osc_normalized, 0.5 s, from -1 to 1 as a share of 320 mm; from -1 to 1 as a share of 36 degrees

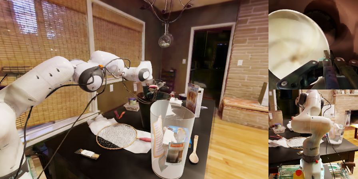R 827 -4 204, 17 0 -98, -98 1 -17, 5. Camera 39 -619 553, 69 69 -22, 70 -71 0

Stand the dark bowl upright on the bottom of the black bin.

[-0.002, 0.000, -0.002, -0.010, -0.005, 0.001, 0.43]
